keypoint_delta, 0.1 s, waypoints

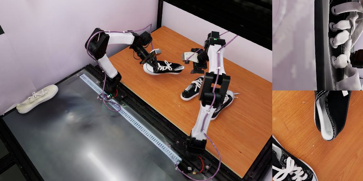R 309 804 866, -32 85 42, -2 -44 90, 88. L 114 872 903, 64 54 -55, 35 -84 -42, 37. Camera 1026, 0 76 64, 100 0 0

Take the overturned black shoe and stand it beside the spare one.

R496490501495501502492490507 L508493497488505499521444468
